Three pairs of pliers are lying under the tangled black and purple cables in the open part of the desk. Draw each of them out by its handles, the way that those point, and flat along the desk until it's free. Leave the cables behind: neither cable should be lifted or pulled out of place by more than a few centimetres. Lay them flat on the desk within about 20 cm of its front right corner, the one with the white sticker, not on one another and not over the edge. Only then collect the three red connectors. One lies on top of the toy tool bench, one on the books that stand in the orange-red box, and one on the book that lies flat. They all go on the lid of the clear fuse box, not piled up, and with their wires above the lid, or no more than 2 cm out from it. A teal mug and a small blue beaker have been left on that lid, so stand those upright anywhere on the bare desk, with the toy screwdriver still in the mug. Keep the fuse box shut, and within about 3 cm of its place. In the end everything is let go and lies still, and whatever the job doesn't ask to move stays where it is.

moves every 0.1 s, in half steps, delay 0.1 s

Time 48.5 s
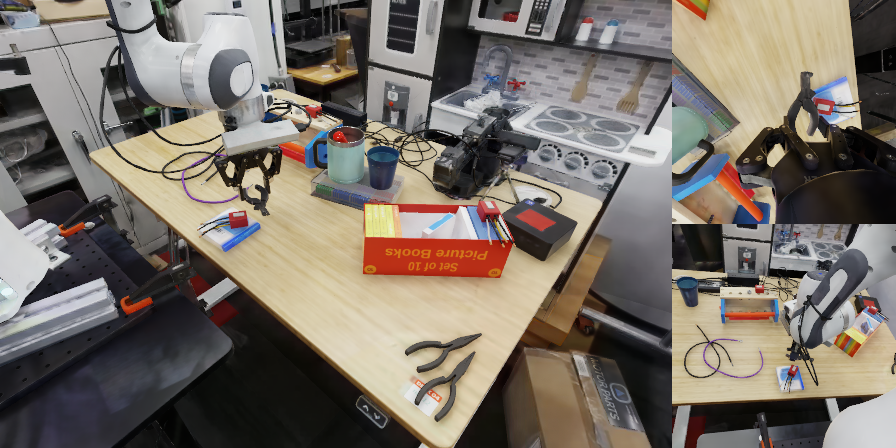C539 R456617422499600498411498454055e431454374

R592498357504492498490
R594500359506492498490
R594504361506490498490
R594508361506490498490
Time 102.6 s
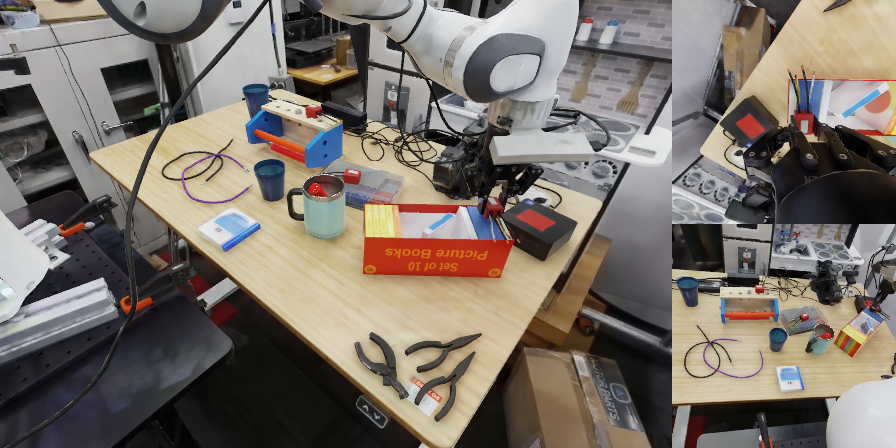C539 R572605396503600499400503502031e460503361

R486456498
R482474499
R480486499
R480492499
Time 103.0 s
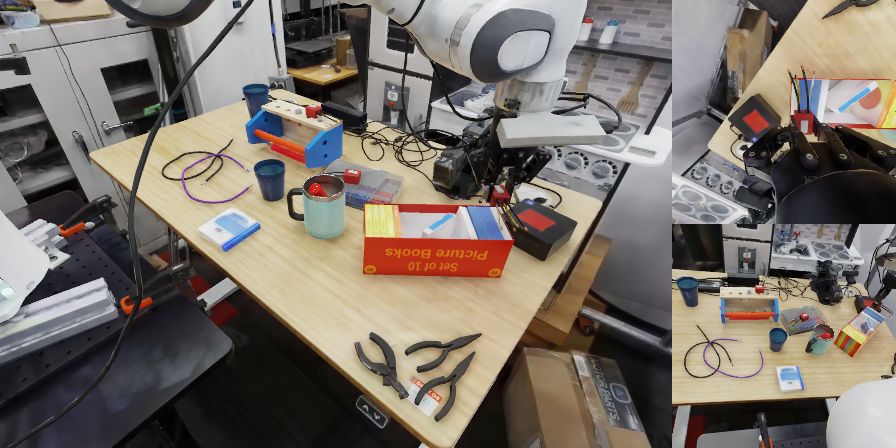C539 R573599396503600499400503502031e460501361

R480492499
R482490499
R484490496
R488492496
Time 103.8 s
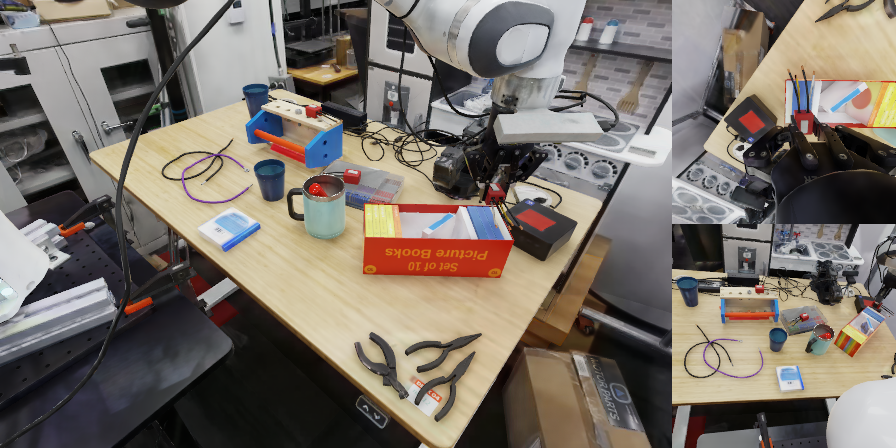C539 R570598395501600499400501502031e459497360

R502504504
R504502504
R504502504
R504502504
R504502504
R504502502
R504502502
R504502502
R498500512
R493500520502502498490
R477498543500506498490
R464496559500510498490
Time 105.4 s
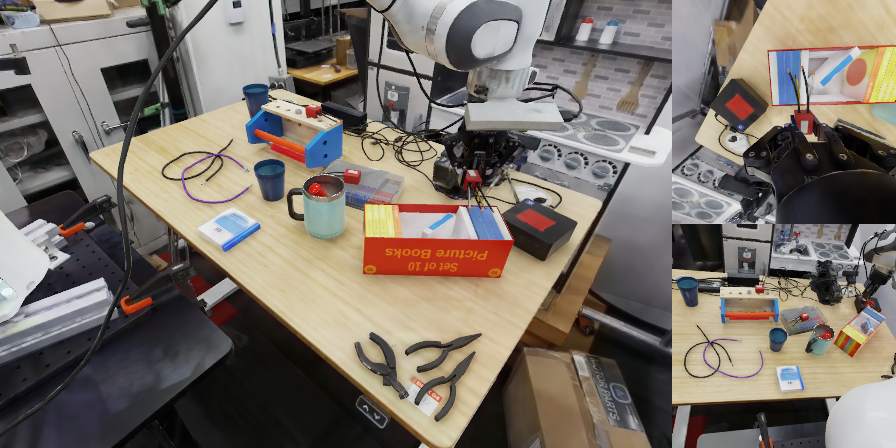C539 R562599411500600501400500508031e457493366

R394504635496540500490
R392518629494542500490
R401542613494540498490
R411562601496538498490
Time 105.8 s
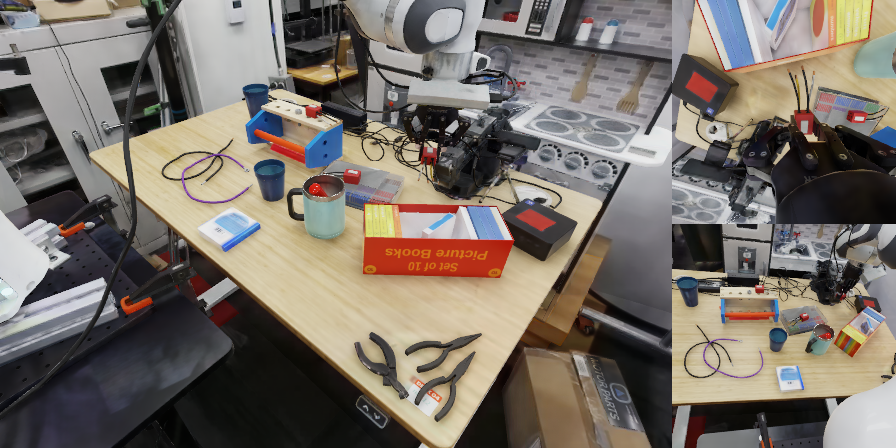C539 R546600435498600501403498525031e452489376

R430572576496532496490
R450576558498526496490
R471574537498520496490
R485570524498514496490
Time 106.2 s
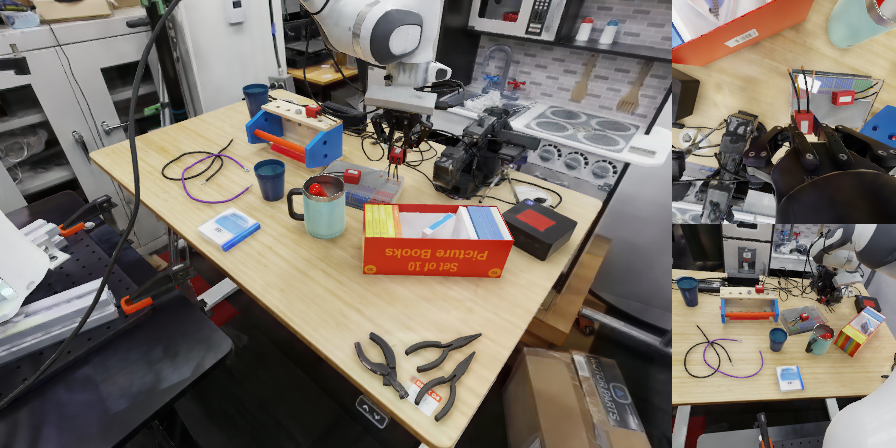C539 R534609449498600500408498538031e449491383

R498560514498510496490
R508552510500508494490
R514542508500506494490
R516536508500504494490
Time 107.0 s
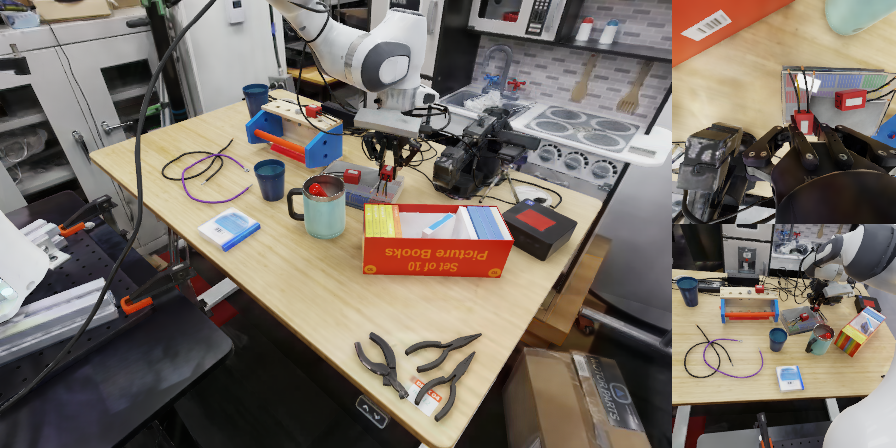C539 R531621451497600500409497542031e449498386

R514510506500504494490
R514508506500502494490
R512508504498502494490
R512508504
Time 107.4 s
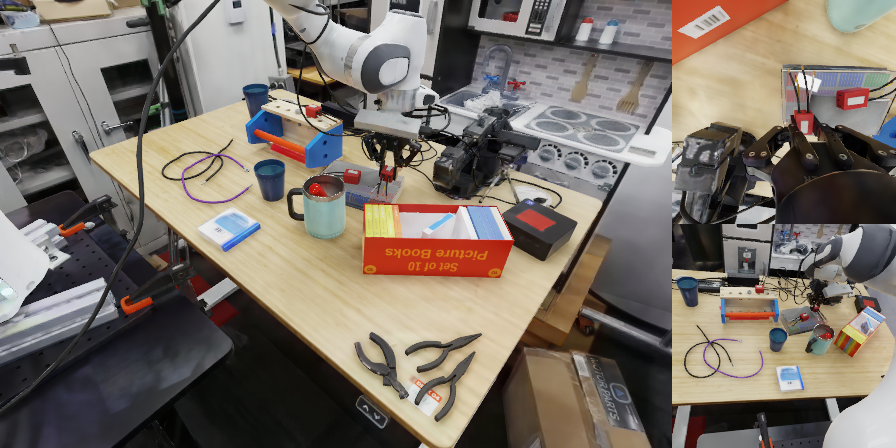C539 R531621451498600500409498542031e449499386

R510508504
R506506504
R504504502
hold
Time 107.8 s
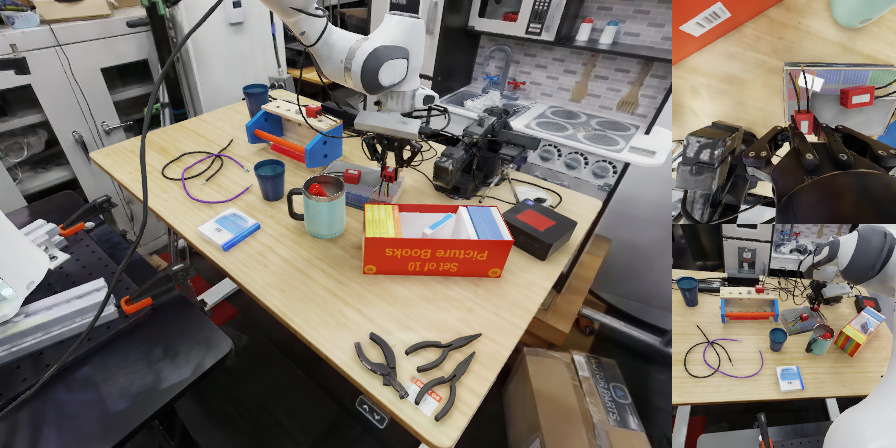C539 R532622452500600500410500543031e449500387

hold
hold
hold
hold
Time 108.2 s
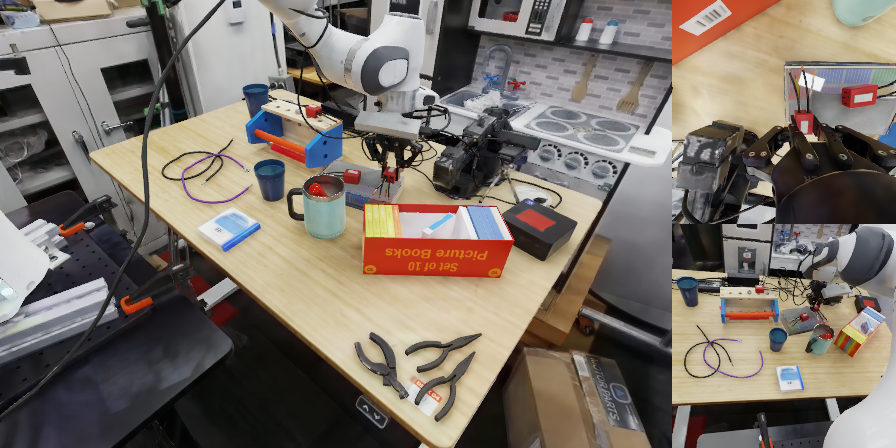C539 R532622452500600499410501543031e448501387

hold
R498500498500500502516
R498500498500500502516
R498500498500500502516
R498500498500500502509
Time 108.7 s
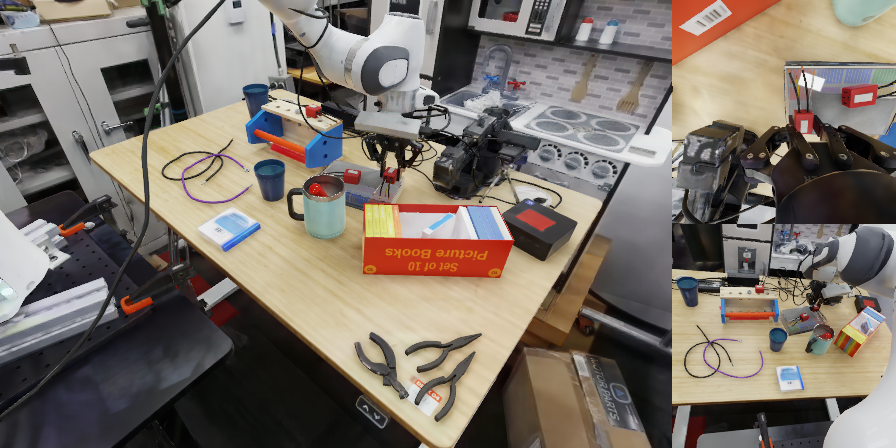C539 R533622452500600499410501543042e448501387

hold
hold
hold
hold
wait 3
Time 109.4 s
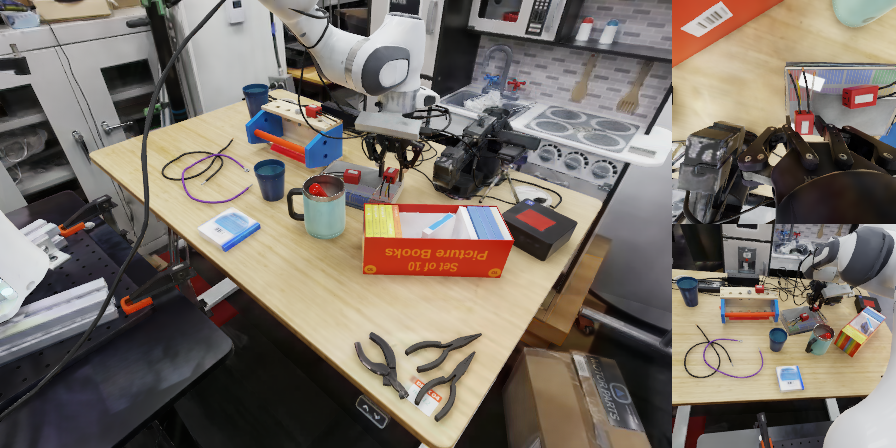C539 R533622451500600499410500543047e449501387

R498488502
R500476502
R492452508500496500500
R484432514500494500500
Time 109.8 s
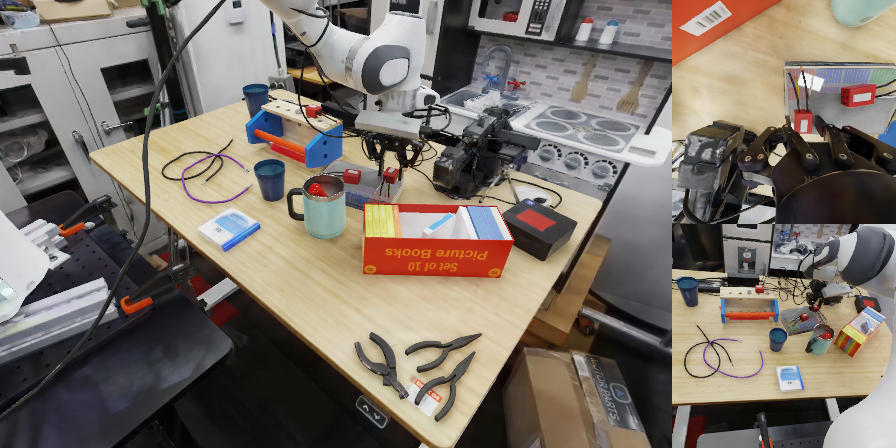C539 R533621452500600500410500543047e448500387

R457410535500476500500
R434398552498460500500
R408398565496438500500
R394402571494424498500
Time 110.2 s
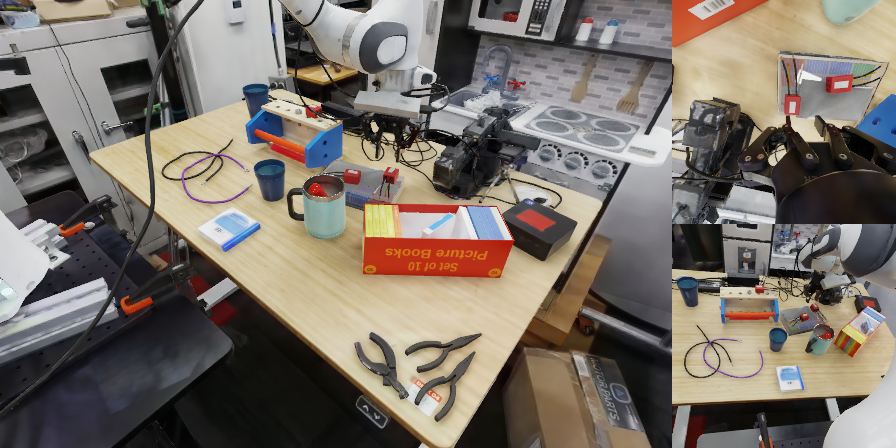C539 R529611460499600502406499534047e447494388

R390414571494416498505
R394426565494412498505
R400440561494410496507
R404448561494410496500
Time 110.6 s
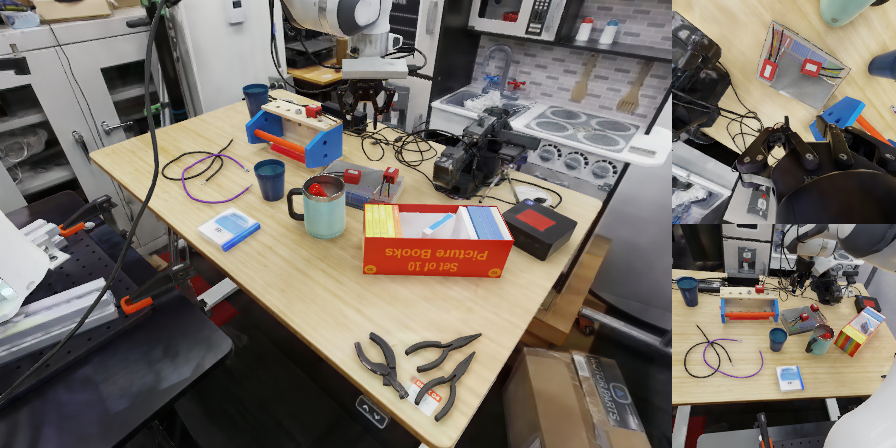C539 R514599475498600502400499494052e442486391

R404454565496410496500
R402456569496410496500
R402460573496416496500
R404462575496422494500
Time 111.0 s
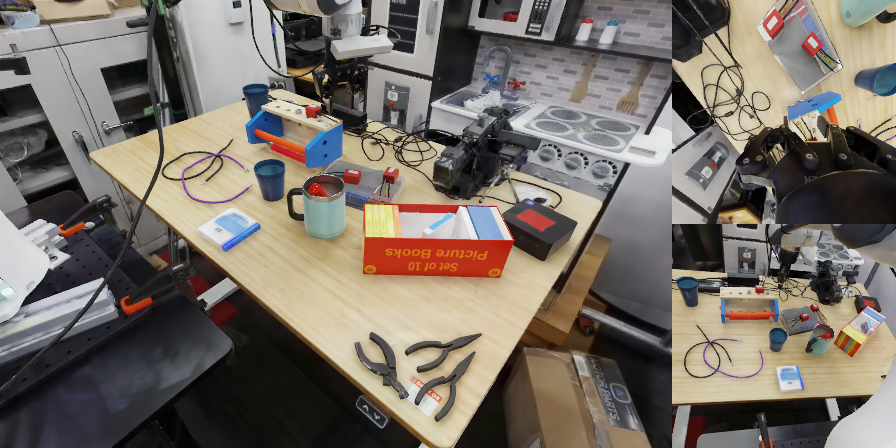C539 R500593487498600502412499453055e438483394

R418468566496436494500
R434472560498448494500
R453480543498462494500
R471486531498472496500
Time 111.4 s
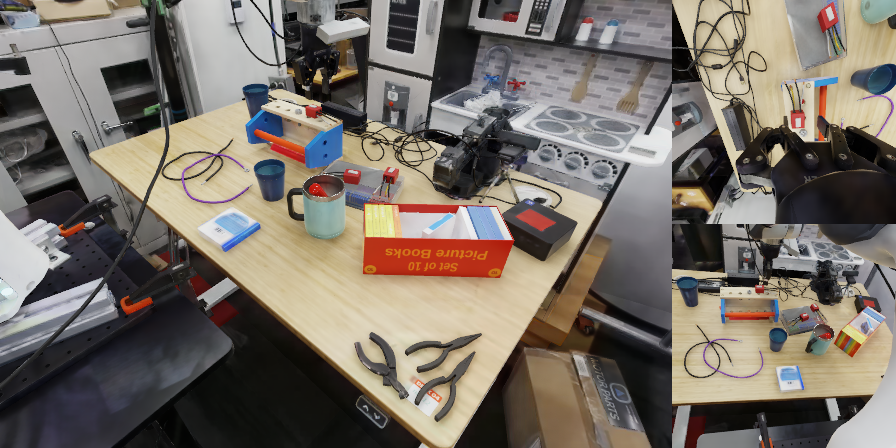C539 R486588499498600501430499428055e433482398

R486492516498482496500
R498498508498490496500
R502502504498492496500
R504504502498494496500
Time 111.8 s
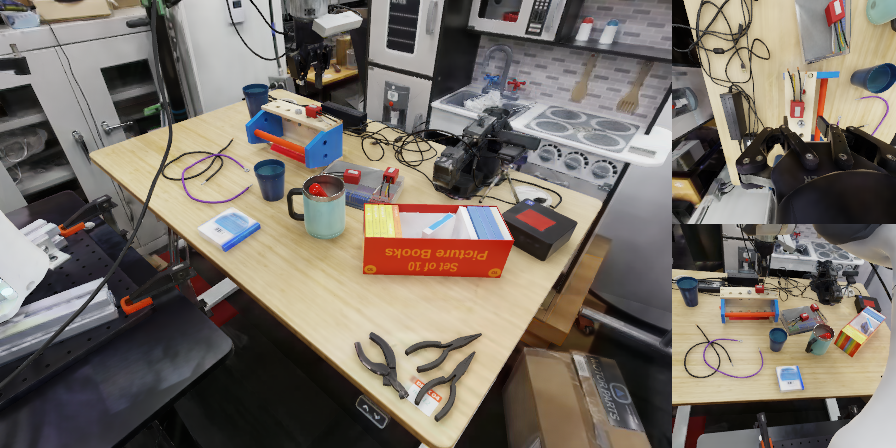C539 R483586502498600501435499424055e432482400

R502504502498494496500
R502504502498494496500
R502504504
R500502502
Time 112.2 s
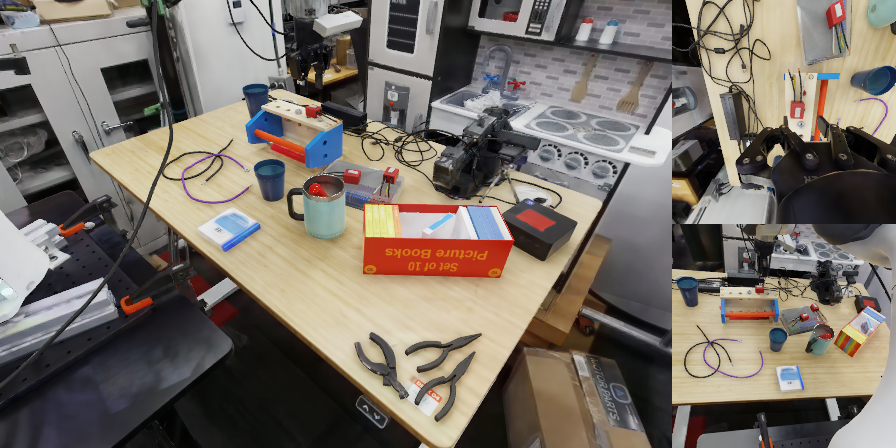C539 R483587501499600500437499422055e432482400

R502502502
hold
R504500498
hold
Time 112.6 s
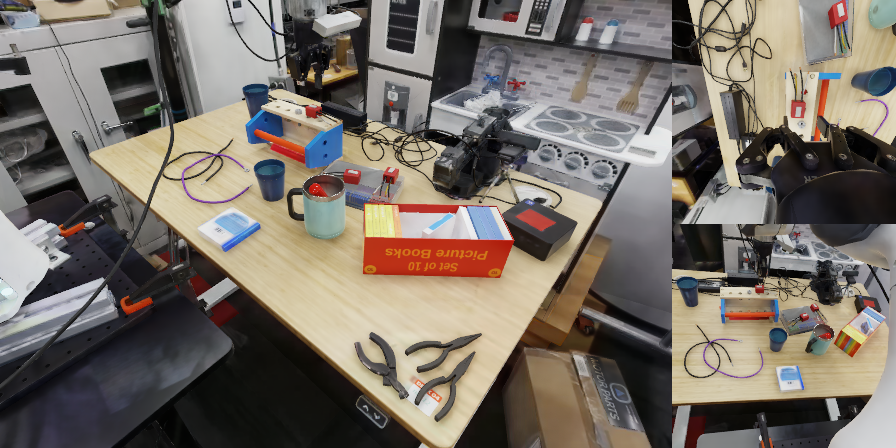C539 R483587502500600500438499422055e432483400

hold
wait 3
R498508500500504500500
R500518500500506500500
R500534500500508500500
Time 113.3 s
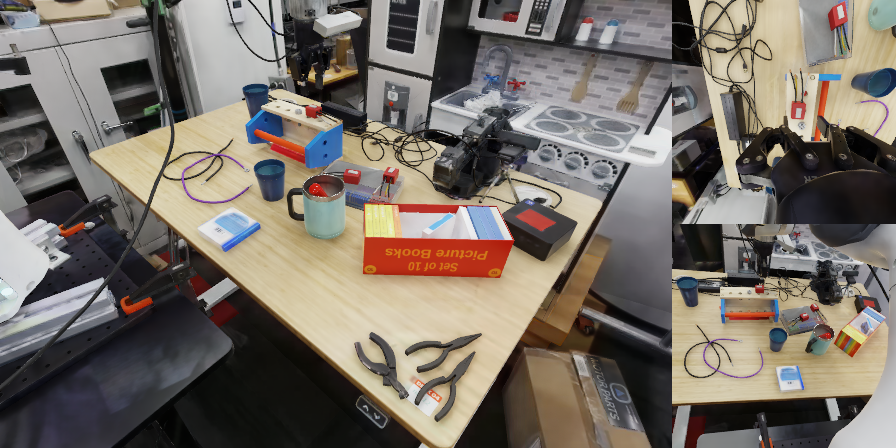C539 R484587502500600499438499422055e432483401

R500548502502512500500
R500554506502512500500
R500554510504510500500
R502546512506508500500
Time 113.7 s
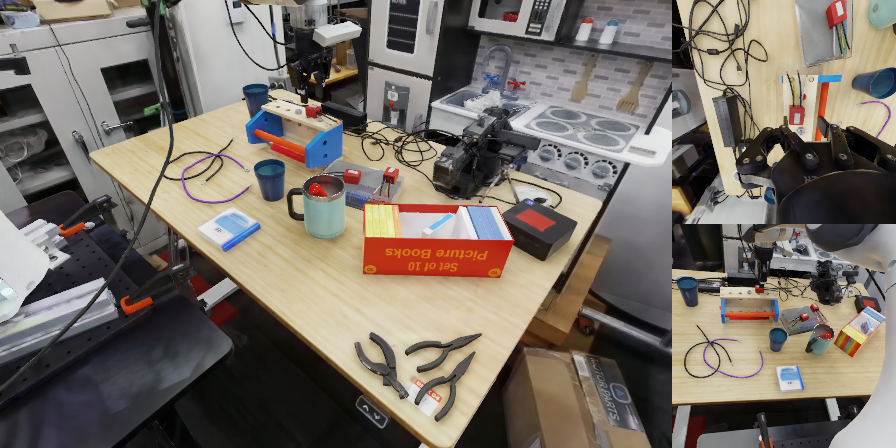C539 R483593500499600497436497423055e432486401

R502540514506506498500
R504530514506506498500
R504524514506506498500
R504520514506506498500
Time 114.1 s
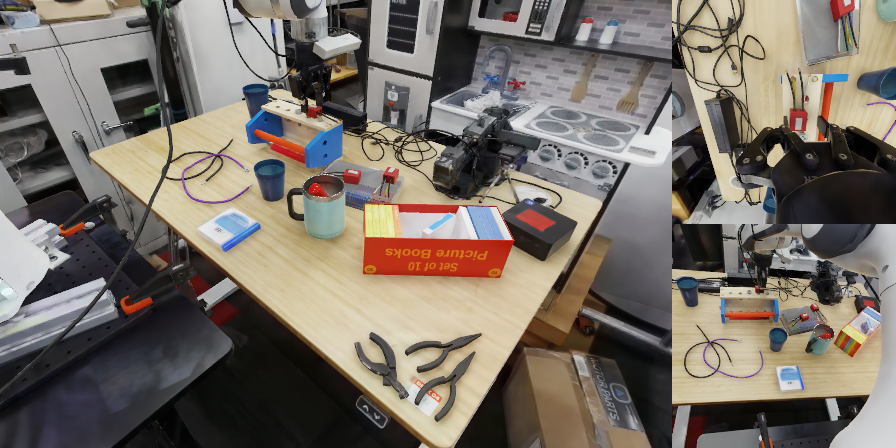C539 R483599500499600497436497423055e432489402

R504516512506506498500
R504512512504506498500
R504508512504506498500
R502506512504506498500
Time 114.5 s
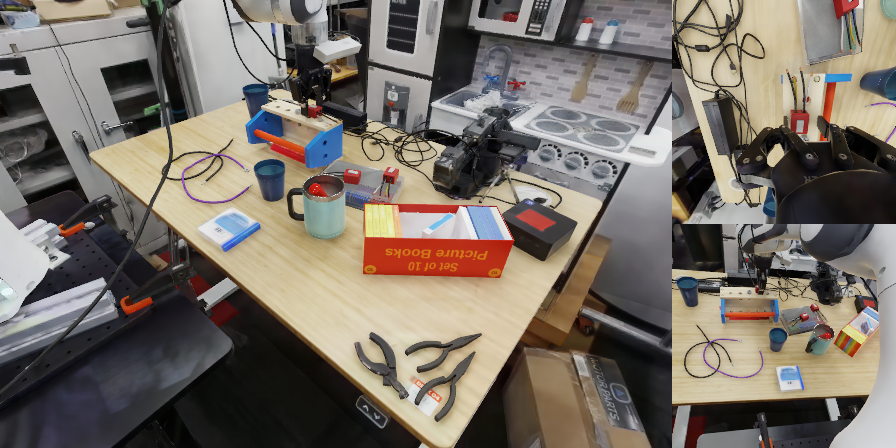C539 R483601500499600498436498423055e432490403

R502504510504506498500
R502504508504506498500
R502504508504504498500
R502504506504502498460
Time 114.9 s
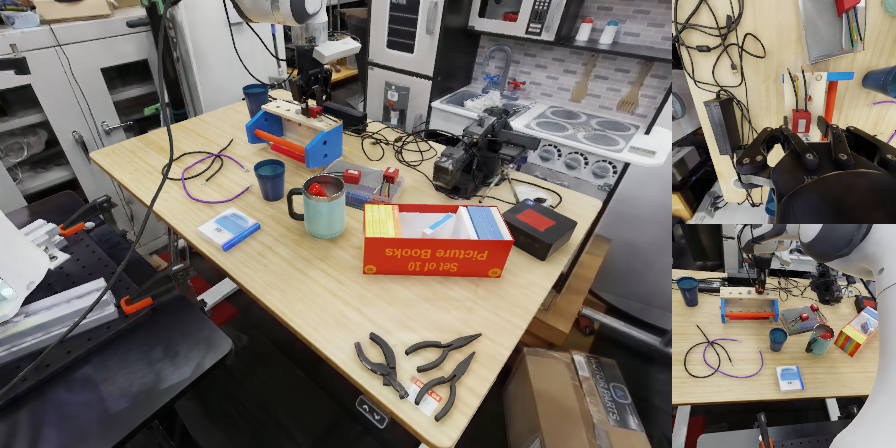C539 R483601501499600499435499424055e432491403

R500502502502502500460
R500500500500500500460
R500500498500500500460
R500498498500500500469
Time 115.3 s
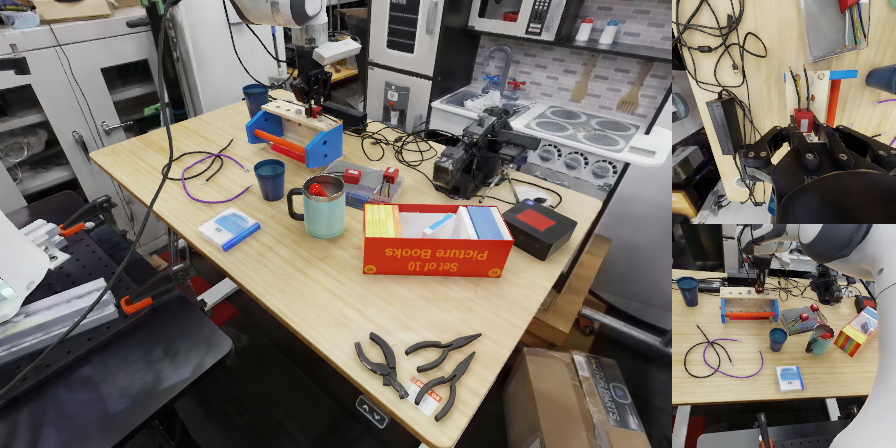C539 R484602502500600500434500425031e432491403

R500498498500500500470
R500498498500500500470
R500498498500500500470
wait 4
R500490498
R500480498
R500462496
R498444496
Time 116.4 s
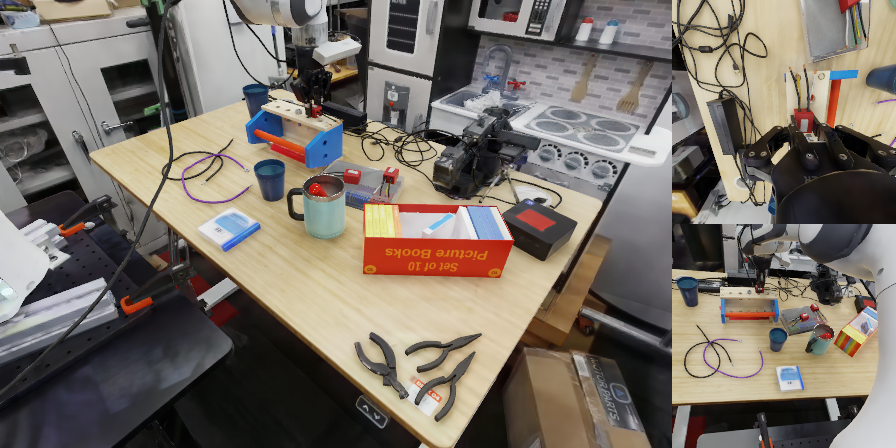C539 R484601502500600500434500425031e432491403

R496440494
R492442490
R488460486
R485474482496500506490
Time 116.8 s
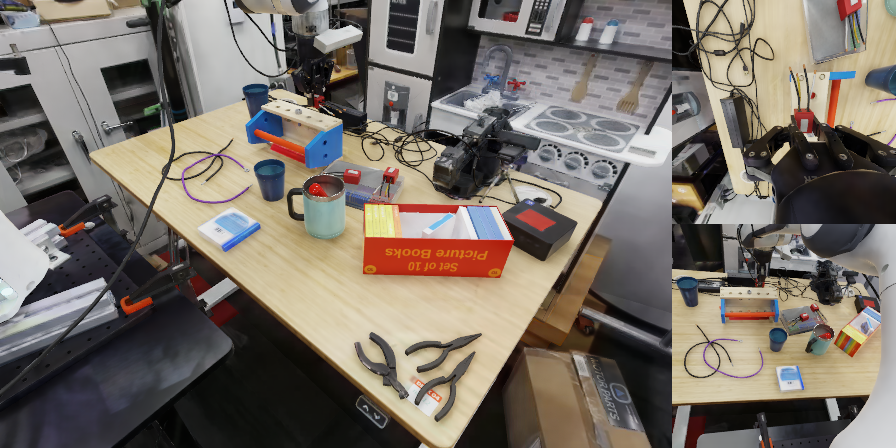C539 R486594504502600502434503425031e432488402

R483486482496500506490
R484492484496500506490
R484492486496500506490
R486490488496500506490
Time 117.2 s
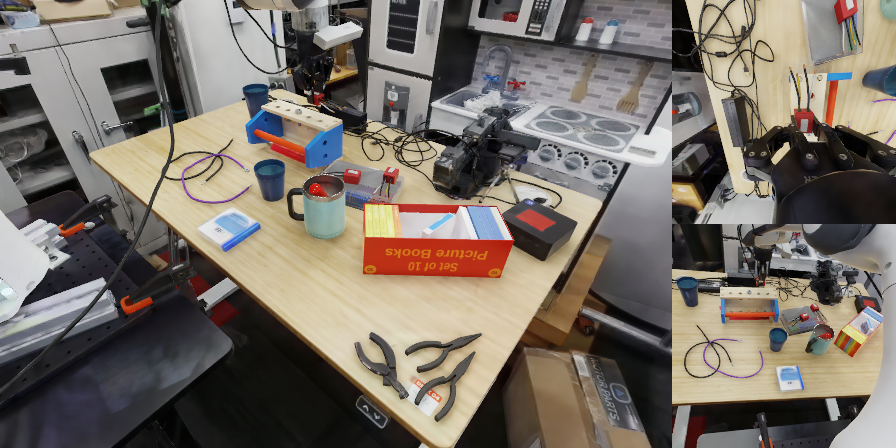C539 R485593503502600501434503425031e432486402

R488488488496500506490
R490490492
R494494496
R496498498
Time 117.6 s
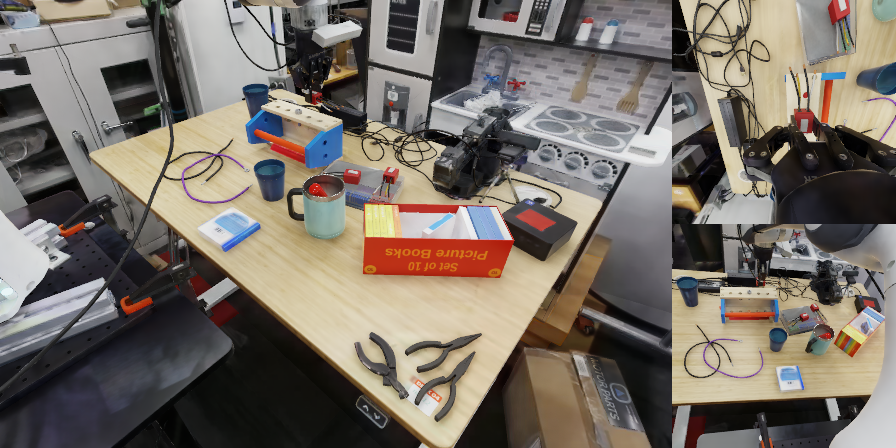C539 R484592502500600500434500425031e432485401

hold
hold
hold
hold
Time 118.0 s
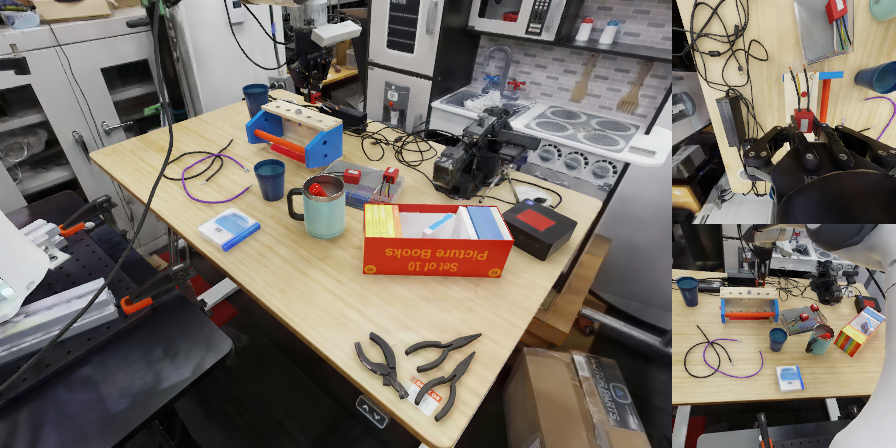C539 R483592501500600499434499425031e432485401

hold
hold
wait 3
R508500496
R516500488
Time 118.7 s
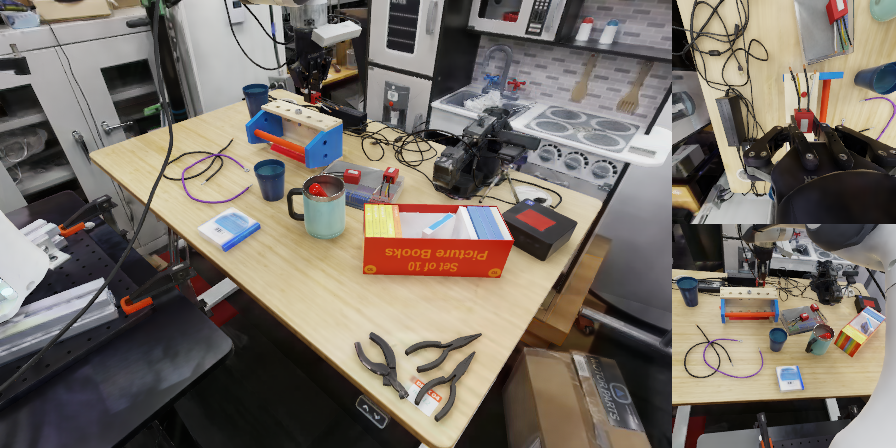C539 R483592501500600499434499425031e432485401

R529498469500498500490
R541496453500496500490
R558494428502492498490
R569490410502488498490
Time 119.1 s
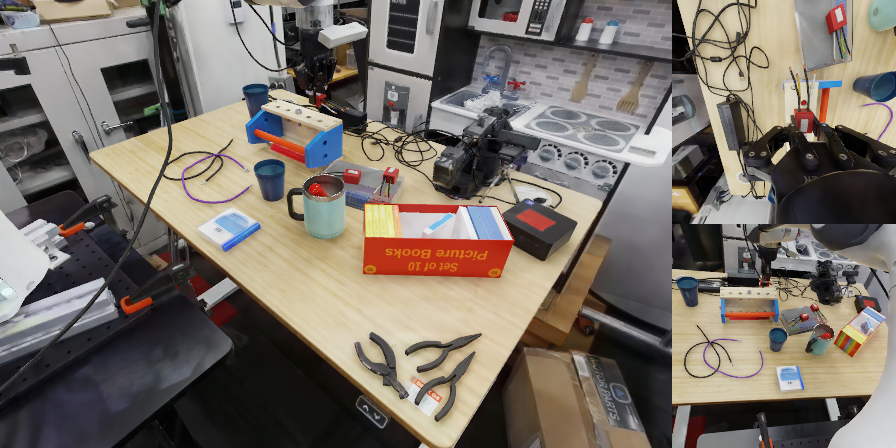C539 R488592497499600499435499424031e434484399

R577500394502484498490
R577510384502482498490
R561534392502482498490
R545554403502484498490
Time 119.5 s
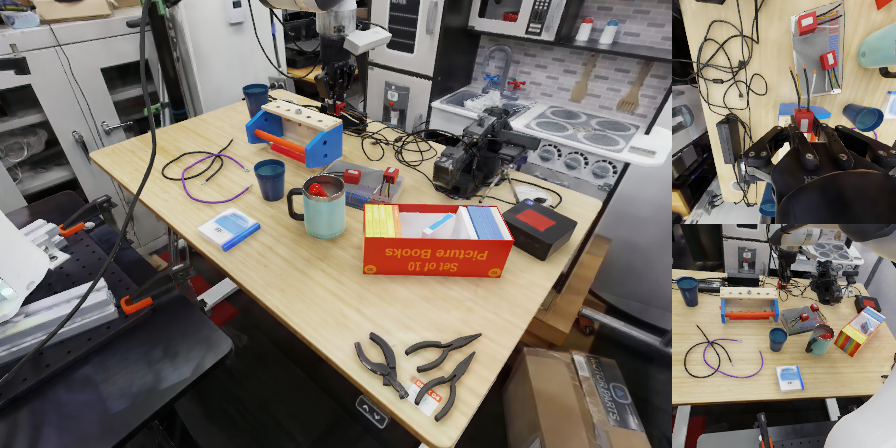C539 R501593482499600499441498420031e439480392

R520578427502484498490
R504592448502484496490
R493594472502486496490
R490596488502488494490
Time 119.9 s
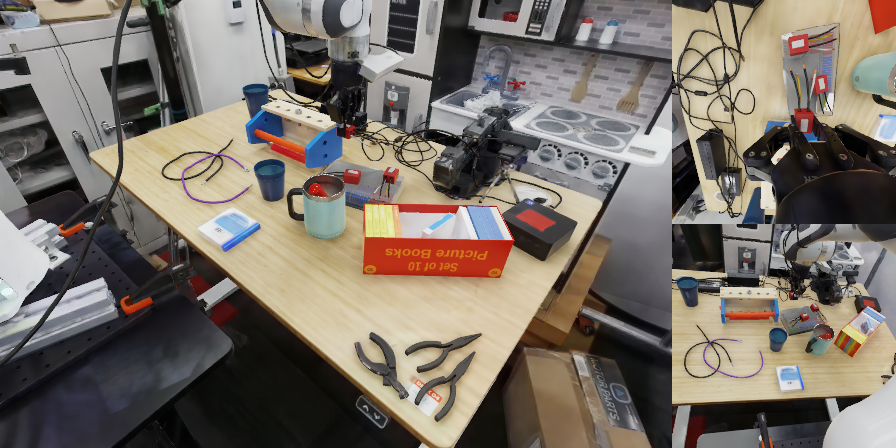C539 R505603469497600499446498416031e443480386

R494586500502490494490
R500574506502494494490
R506560510502496494490
R510550512502496492490
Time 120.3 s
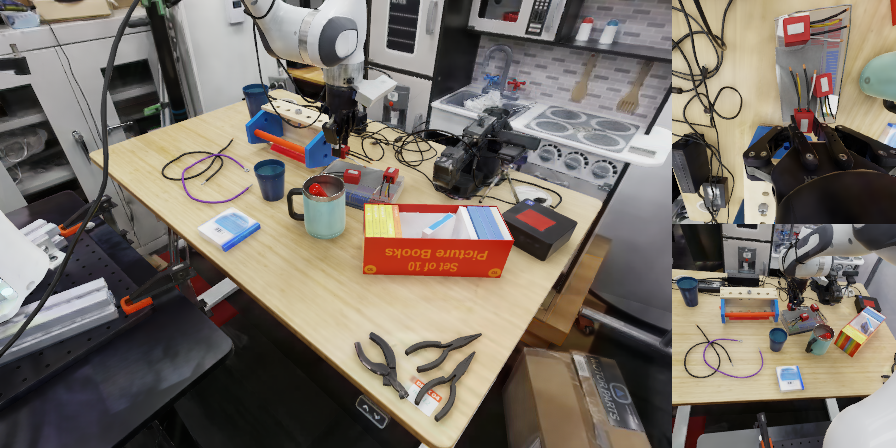C539 R501614467496600499449497414031e444484387

R514542514502496492490
R516536516502496492490
R518532515502498492490
R520530515502498492490
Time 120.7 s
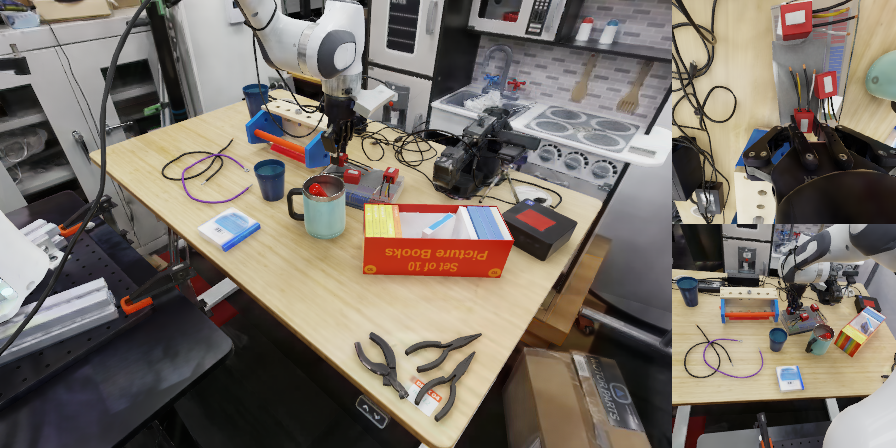C539 R501619466496600499450497414031e445486387

R520524515502498492490
R519520517502498492490
R519516517502498492490
R518514515502498492490
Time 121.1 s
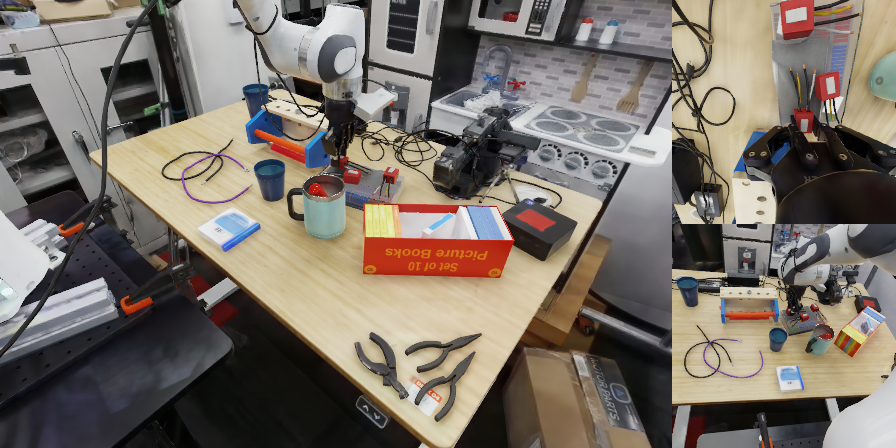C539 R501620466496600499449498414031e445488388

R516514516502498492490
R516514516502498492490
R512514514500498494490
R508512510
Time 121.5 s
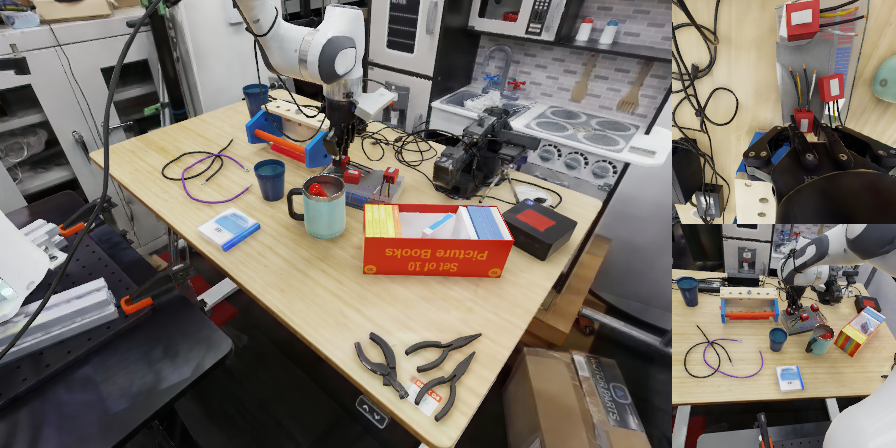C539 R502621467498600500450499413031e445489388

R506506506
R504502502
hold
hold
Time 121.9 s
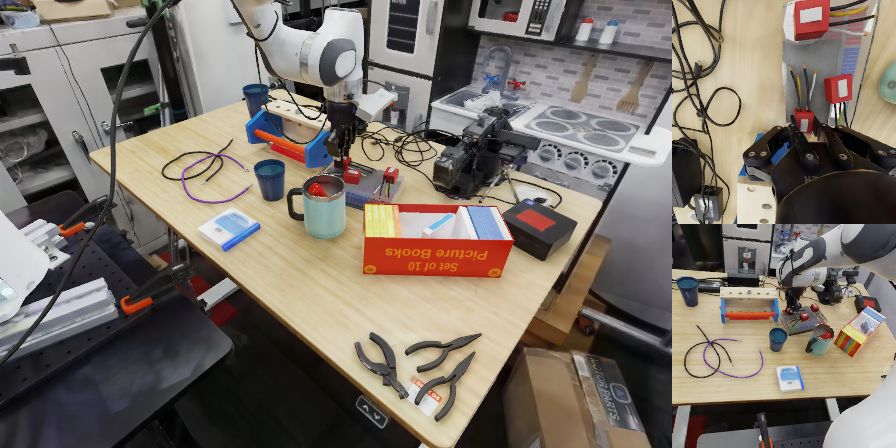C539 R503622469500600500451500413031e445491389

R498498496
R498498496
R498498496
R498498496
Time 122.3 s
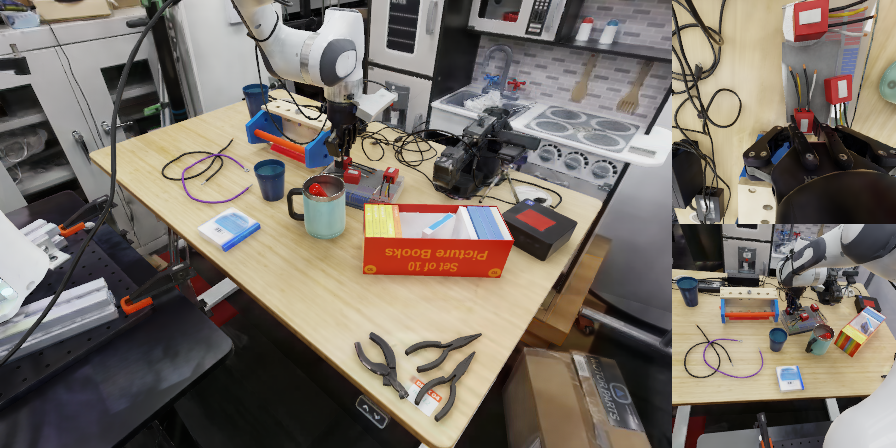C539 R503622469500600500450500413031e445491389

R498498496
R498498496
R498498496
R498498496500500500516
R498498498500500500516
R498498498500500500516
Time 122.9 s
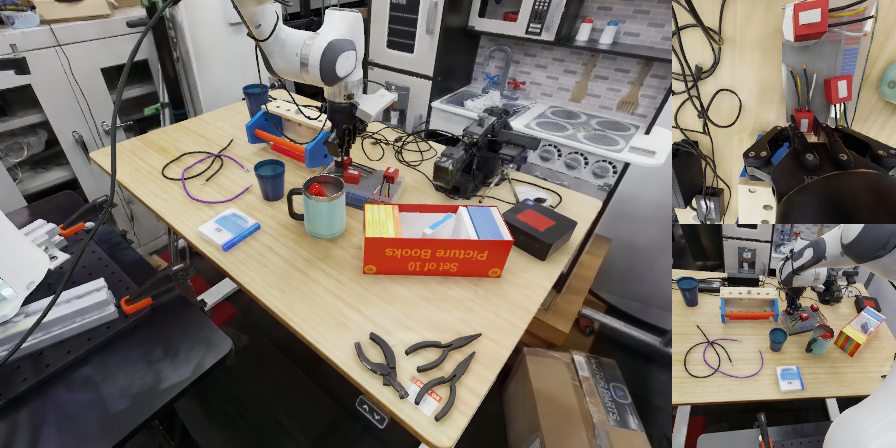C539 R503622469500600500450500413034e445491389

R498498498500500500509
R498498498
R498498498
R498498498
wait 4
R498486500
R498478500
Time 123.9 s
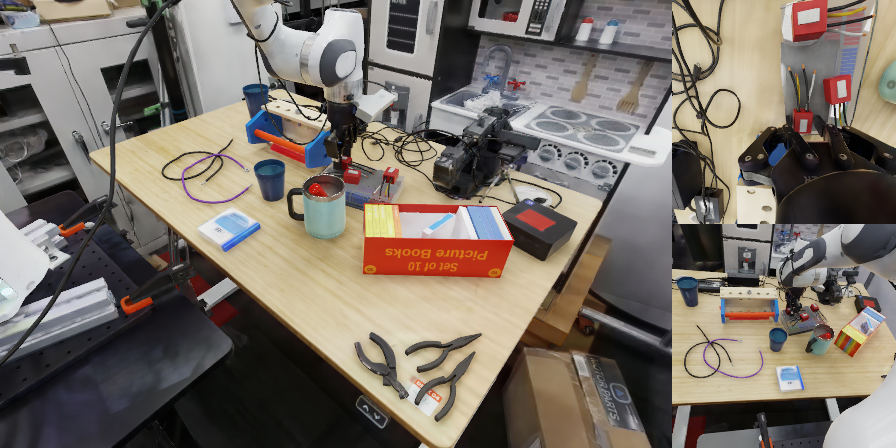C539 R503622468500600500450500413046e445490389

R500458500
R498442498
R502418494
R502398488
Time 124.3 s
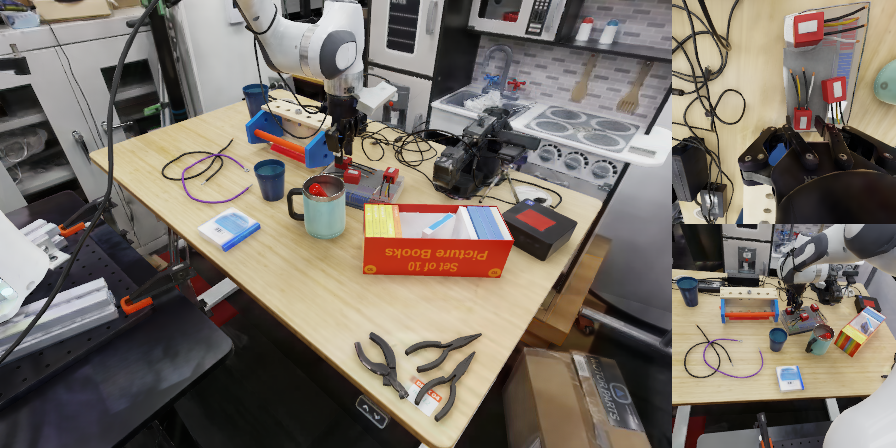C539 R504617469502600500451501413046e444487388

R505388480
R505384474498500506500
R501398474498500506500
R497416478498498508500
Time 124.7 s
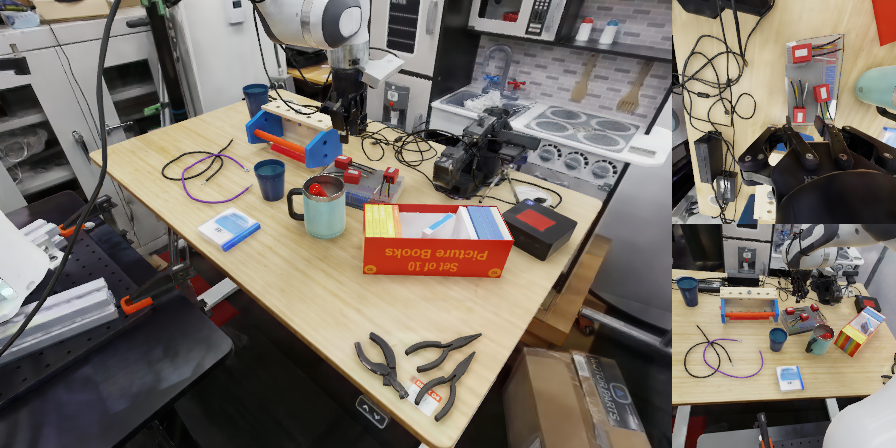C539 R508602467503600500449502414046e443478385

R492440484498496508500
R490456488500496508500
R488476494500496508500
R486488498500496508500
